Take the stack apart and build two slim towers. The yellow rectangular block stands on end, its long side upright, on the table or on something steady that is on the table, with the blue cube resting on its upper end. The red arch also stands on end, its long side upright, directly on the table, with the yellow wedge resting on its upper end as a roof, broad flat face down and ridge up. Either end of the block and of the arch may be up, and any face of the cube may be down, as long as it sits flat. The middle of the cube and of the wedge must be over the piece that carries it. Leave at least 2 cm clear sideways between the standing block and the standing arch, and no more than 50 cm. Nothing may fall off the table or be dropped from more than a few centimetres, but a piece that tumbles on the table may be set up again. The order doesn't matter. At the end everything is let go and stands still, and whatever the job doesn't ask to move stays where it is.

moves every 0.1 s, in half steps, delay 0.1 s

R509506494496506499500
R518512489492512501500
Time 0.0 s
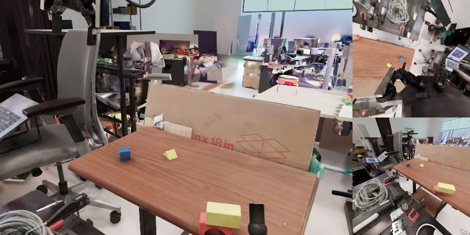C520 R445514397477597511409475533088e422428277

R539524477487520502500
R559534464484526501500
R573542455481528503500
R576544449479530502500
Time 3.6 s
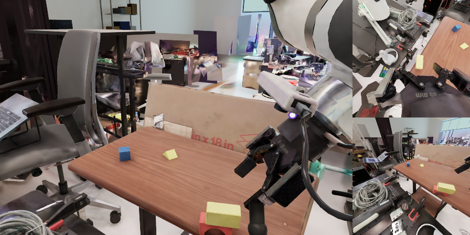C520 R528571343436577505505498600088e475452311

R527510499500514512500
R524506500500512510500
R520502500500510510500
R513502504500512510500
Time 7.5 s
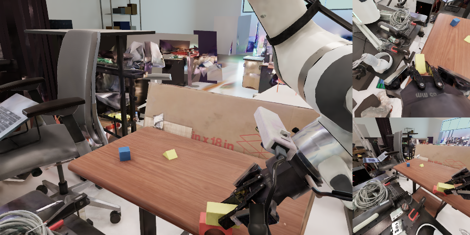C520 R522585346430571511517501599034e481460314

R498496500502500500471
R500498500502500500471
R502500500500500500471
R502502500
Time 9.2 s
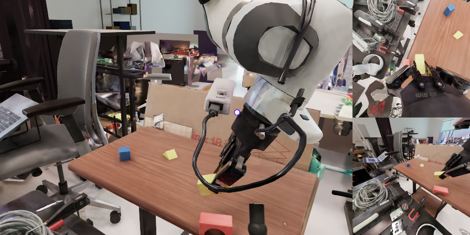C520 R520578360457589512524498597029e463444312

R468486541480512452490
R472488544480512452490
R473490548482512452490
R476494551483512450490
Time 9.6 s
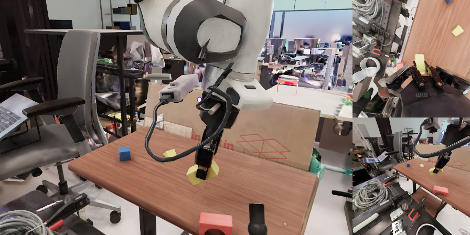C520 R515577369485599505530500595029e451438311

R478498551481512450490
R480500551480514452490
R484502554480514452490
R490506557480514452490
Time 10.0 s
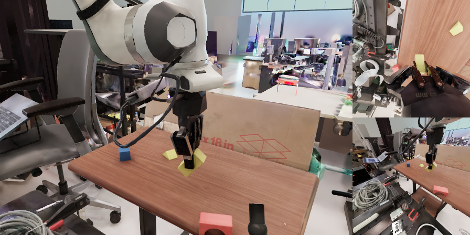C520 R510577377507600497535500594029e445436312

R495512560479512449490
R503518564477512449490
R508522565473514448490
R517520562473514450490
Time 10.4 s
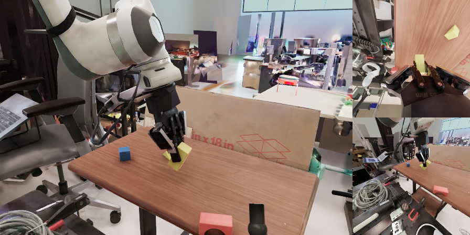C520 R504577385528595489541499591029e440438318

R525514551475510457490
R532514545479508460490
R536512537480508464490
R535508533482506466490
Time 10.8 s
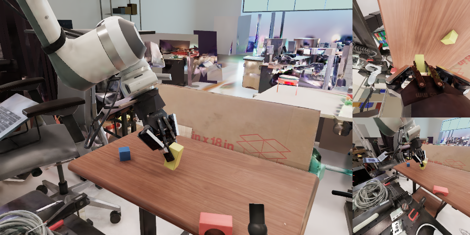C520 R500581393544587477546500589029e433444330

R531506530483506468490
R529504528483504470490
R531504522485504473490
R531504518485502473490
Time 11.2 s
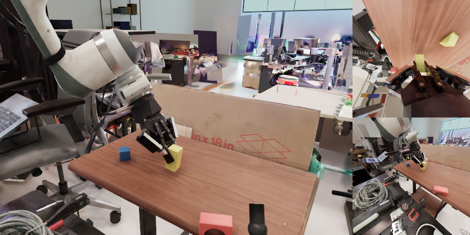C520 R500584395551581471549500587029e430449336

R532506516485502473490
R530502514486502475490
R528498513488502479490
R528492513491500482490
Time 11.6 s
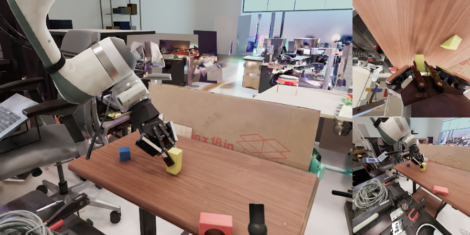C520 R501587396556576466551501586029e428453341

R528488511493500484490
R529486509494498487490
R527484509494498487490
R521488510496498489490
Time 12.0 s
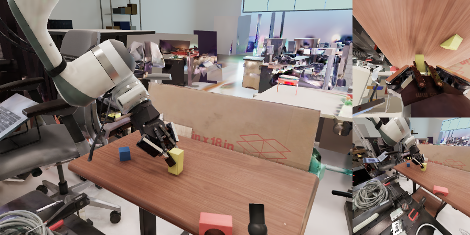C520 R502586397558573465551500586029e427455343

R511494506495500493490
R505500505
hold
hold
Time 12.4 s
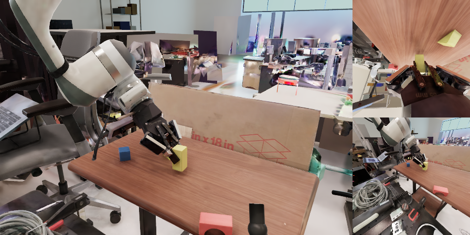C520 R504585398561570464551500586029e427456344

hold
R499498496
R498498498
R496498497
R496498497
R496498497
R496498497
R496498497
R496498497
R496498497
R496498497
R496498497
R496500497
R497500495
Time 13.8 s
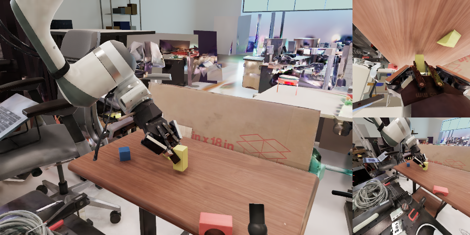C520 R505585398562570464551500586029e426457344

R497502495
R497502495
R498502498
hold
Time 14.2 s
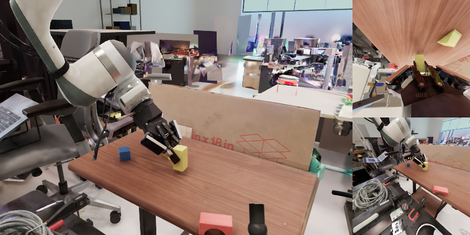C520 R505585398561570463551500586029e427457344

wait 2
R500508502
R499512504
R501520506
R503528507
R503528507
R505530507
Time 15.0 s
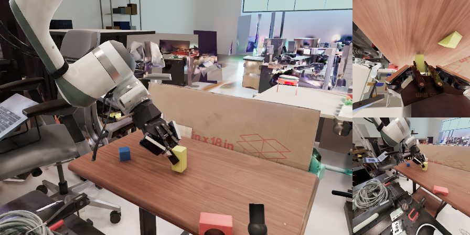C520 R504586398561570463551501586029e427457344

R507526507
R506524509
R506522511504500501526
R506520511504500501526
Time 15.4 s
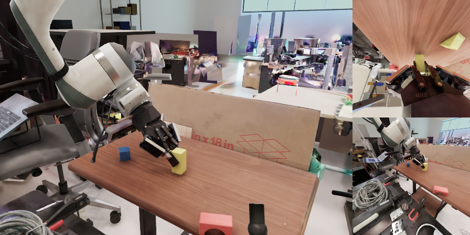C520 R504587397561570463551502586029e427457345

R506520513504500501526
R506518511504500501519
R506514511502500498509
R504508509
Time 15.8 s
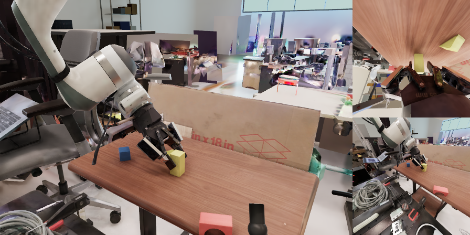C520 R504589397560571464551501586055e427458345

R502504509
R501500506
hold
hold
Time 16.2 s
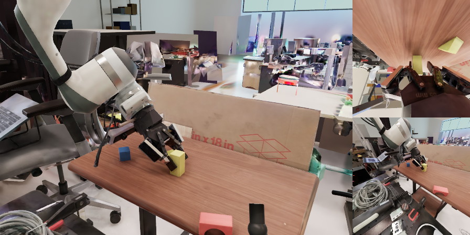C520 R505590399561571464551500586055e427460346

R498496498
R499498496
R499486496500500502534
R499474496501498504534
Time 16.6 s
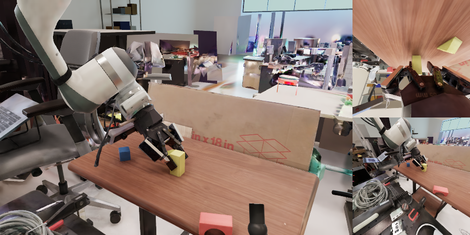C520 R505590399561571464551500586056e427459346

R502450490509496516532
R503430484515492529522
R511426461521488542513
R518428436524486549500
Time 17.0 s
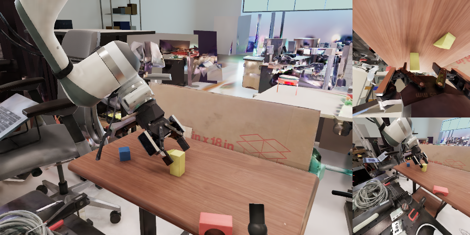C520 R506586400558575468549499587086e429456343

R519442416525486553500
R515456405525486553500
R507468406525484553500
R502476411523482551500
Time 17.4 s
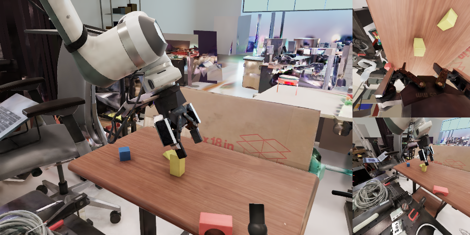C520 R513578391539590480546500589088e439444329

R501480415523482551500
R503482417523480551500
R507486420524480549500
R510488423522480547500
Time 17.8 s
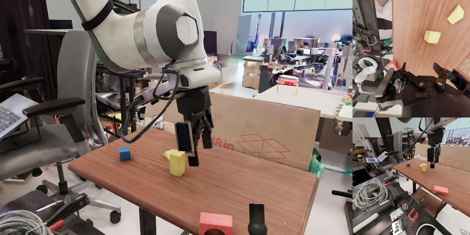C520 R517577381517598491542501591088e445439318

R510490423520480548500
R508494422517482550500
R509494426517482552500
R515496432517482552500
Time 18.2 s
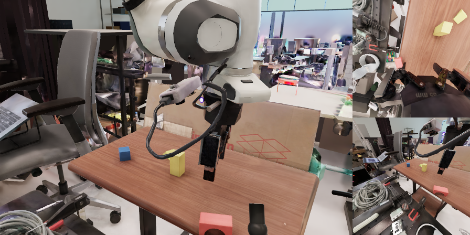C520 R521577367491599503535500594088e452438311

R520502437517482552500
R525512440515482552500
R527520442513482551500
R526524448511482549500
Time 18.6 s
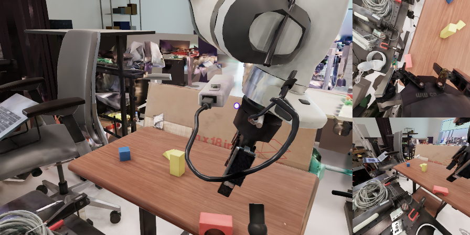C520 R525576355466593511529500596088e460441309

R521524463509486540500
R515524472508488534500
R508520477507488530500
R504516480505490527500
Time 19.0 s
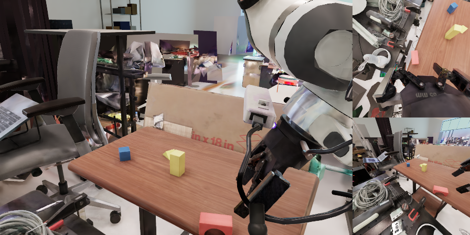C520 R528579348449585513524500597088e471449311

R504512480505492525500
R503508482504492523500
R503504486503494517500
R495506493503494517500
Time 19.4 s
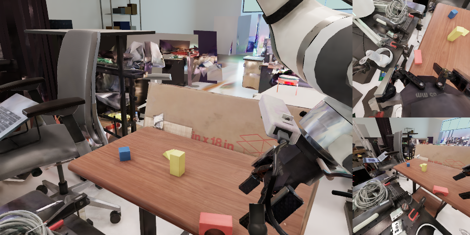C520 R529581345440579513521500598088e477454312

R488506498503494519500
R484508499504494523500
R486508497503494519500
R492506497501496514500
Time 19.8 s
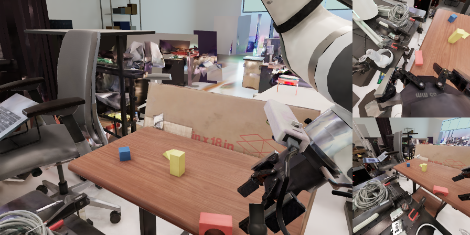C520 R528583345434574513519500598088e481458312

R495502495500498510500
R494496497501498508500
R494492497501498506500
R494490497501498506500
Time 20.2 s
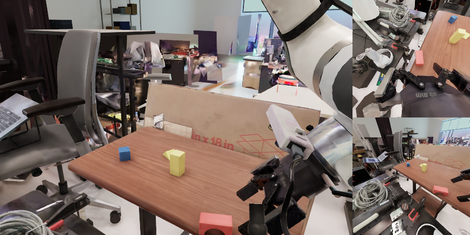C520 R528584345432573512518500598088e483460313

R494492497
R497494495
R497498495
R499500496
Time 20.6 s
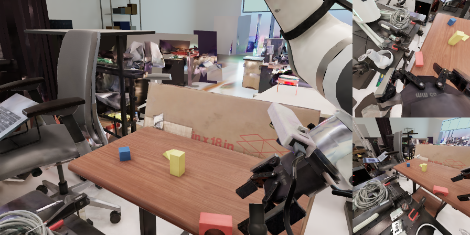C520 R528583345431571513518500598088e483461313

hold
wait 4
R493508503
R489516506
R479526512
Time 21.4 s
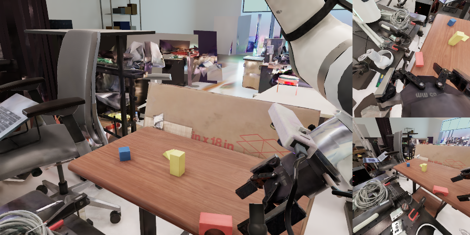C520 R527583345430570513517500598088e483461313

R473536515
R468542517
R467546516
R469544515499502494500
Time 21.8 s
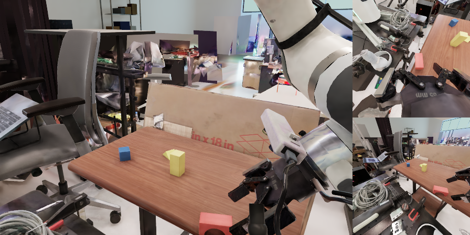C520 R524587346428569511516500599088e484463314

R472538511499504494500
R480526509499504494500
R487516506501504494500
R493510505501504494460
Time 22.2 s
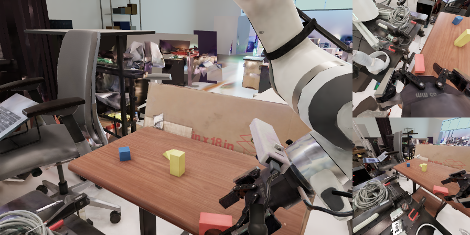C520 R520591347428569510515501599088e484463315

R495508505501504494460
R497508504501504494460
R497508504501504494460
R495506503501504494460
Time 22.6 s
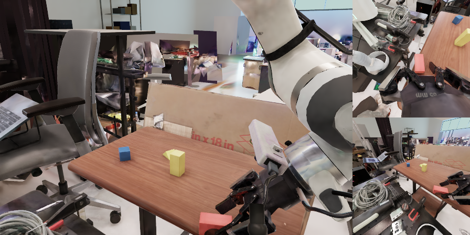C520 R520592348429569511516501599062e484463315

R494500501501502496460
R496496499500500498460
R498492498500500498463
R500492498500500498470
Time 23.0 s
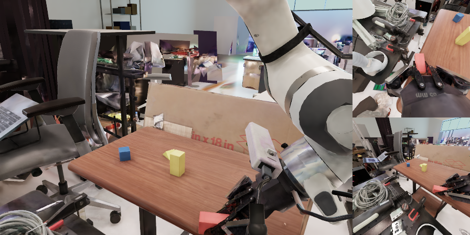C520 R519593348430570512517500599030e483463315

R500494498500500500471
R500496498500500500471
hold
hold
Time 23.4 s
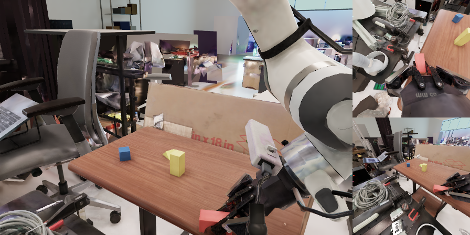C520 R520592348431571512517500599030e482462315

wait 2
R500490502
R499478504
R490460519498500498490
R481442535498498498490
R468434551496494487490
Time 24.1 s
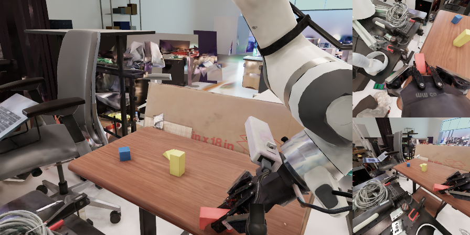C520 R520590349431572512517499599030e481460315

R460434562492490476490
R456440565492486466490
R454446563489484461490
R453450556490484457490
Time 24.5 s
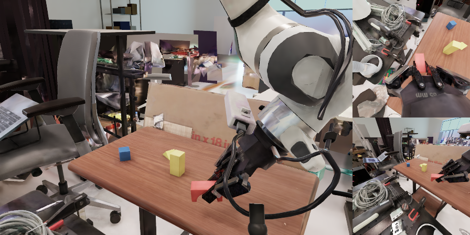C520 R515582360439579509511497599030e472452316

R456454553491484458490
R458458551491484458490
R460460554494484456490
R461466556496482457490
